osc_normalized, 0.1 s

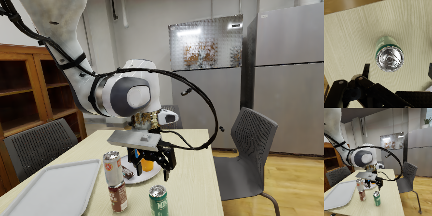R 410 -142 157, 0 0 -100, 11 99 0, 86. Camera -16 -327 485, 93 30 -24, 28 -96 -8

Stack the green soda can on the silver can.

[0.000, 0.000, 0.000, 0.000, 0.000, 0.000, -1.00]
